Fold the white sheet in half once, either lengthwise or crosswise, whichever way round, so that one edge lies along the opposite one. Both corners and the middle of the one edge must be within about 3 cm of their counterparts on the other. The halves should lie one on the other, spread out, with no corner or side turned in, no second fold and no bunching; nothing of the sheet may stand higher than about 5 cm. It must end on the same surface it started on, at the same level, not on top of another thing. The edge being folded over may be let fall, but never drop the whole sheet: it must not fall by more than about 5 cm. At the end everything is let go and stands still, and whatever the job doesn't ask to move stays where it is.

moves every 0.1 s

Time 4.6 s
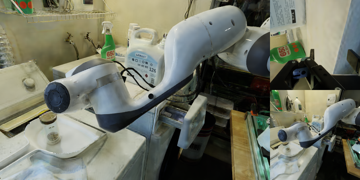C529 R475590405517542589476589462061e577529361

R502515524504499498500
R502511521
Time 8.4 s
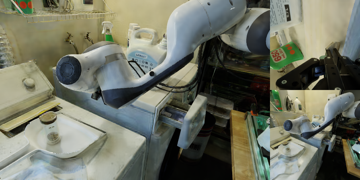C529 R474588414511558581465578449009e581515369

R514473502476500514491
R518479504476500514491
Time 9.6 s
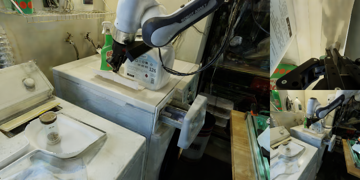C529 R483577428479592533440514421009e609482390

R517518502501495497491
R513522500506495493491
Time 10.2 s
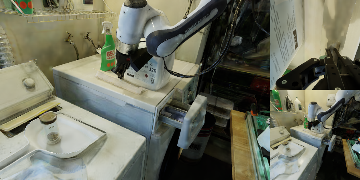C529 R489585428486590542445528421009e608483388

R498515503514500490491
R497507513516500489519
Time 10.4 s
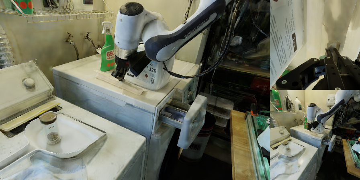C529 R489587427489588546446533422009e606484388

R498501522519500487519
R493499533522500486533
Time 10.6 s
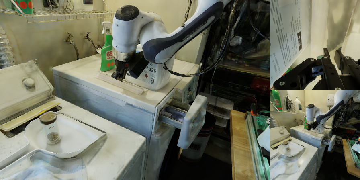C529 R490587431495584554449544426021e604486386

R487500538522500486525
R485502531517500489516
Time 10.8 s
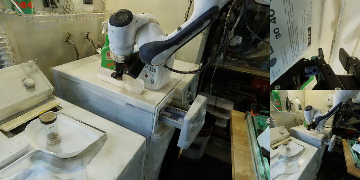C529 R490586435500579561452553430038e601488386

R481506528516500490506
R480507524515499490500
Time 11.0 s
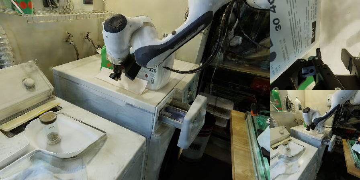C529 R488587439502576565453559434041e597492386

R480506522514499490500
R483505516511499491500
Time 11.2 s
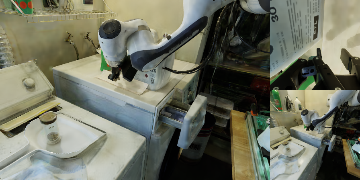C529 R487587441504573568454562437040e595494386

R484505514510499492491
R486505512509498493491
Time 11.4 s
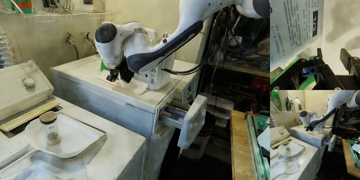C529 R485589443506570571456566439035e592498385

R488505511508498493493
R489505511508498493500
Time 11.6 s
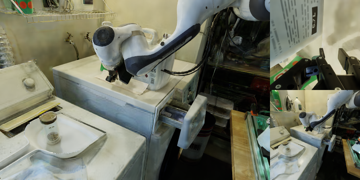C529 R484589444507569572456567440031e591499385

R490504509507499493500
R492505508506499494500
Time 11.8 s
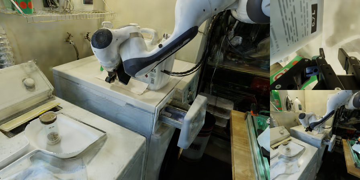C529 R484590445508568573457569441031e589501385

R494506506505499495500
R495505505505498495500
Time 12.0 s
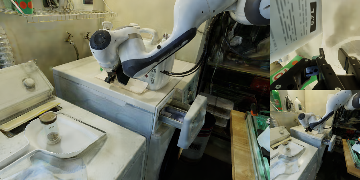C529 R483591445509567573457569442031e589502385

R496504504505498495500
R496504504504498495500
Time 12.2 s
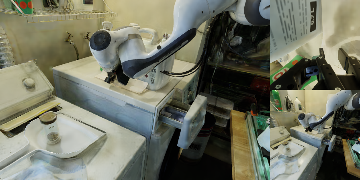C529 R483591445509567574458569442031e589502385

R496504504504498495500
R496504504504498496500
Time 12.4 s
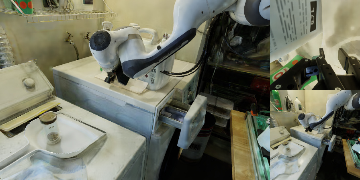C529 R483591445509567574458570442031e588503385

R497504504504498496500
R497504503503499496500
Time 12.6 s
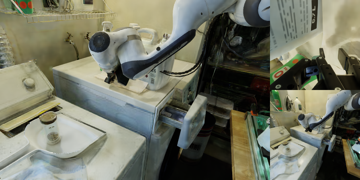C529 R483591446509566575459571443031e588503385

R498504502502499497500
R498504502
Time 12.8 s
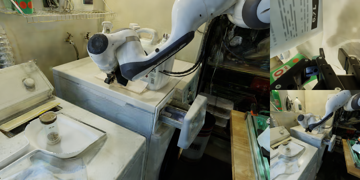C529 R482591446510564576462573444031e587505385

R499504501
R499504501
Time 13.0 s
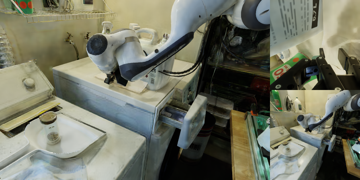C529 R482591446510564577462574444031e587505384

R500504500
R500504500
R500504500
R500504500
R500504500
R501504500
R501504499
R497486494
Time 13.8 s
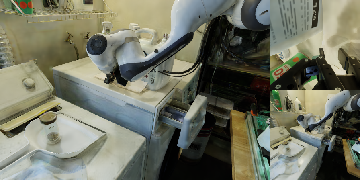C529 R482591446510563577462574444031e587505384

R493468489
R492452478499500501519
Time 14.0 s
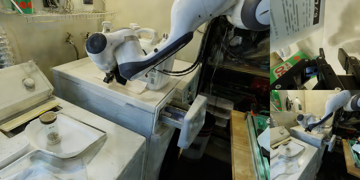C529 R481589446510563577462574444031e587505384

R493439467499501501519
R496440457498501500540
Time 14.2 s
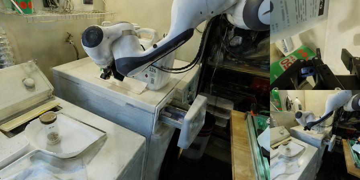C529 R478581443509563577462574445046e587505382

R500444452498501500540
R504460464498501500536
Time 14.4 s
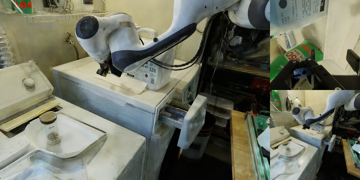C529 R477575436509563578462574445064e587504380

R507474478498501500528
R509484491498502499519
